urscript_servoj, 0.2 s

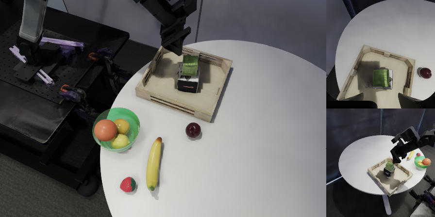R joints 18 122 109 -35 0 0, 514 170 207, 64 21 -74, 32 -95 0, 74. Camera 708 -401 770, -21 48 -85, 92 40 0
servoj([0.3204, 2.1224, 1.9043, -0.6182, 0.0002, -0.0023])
rq_move(0)

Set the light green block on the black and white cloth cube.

servoj([0.3182, 2.1220, 1.9323, -0.6365, -0.0035, -0.0008])
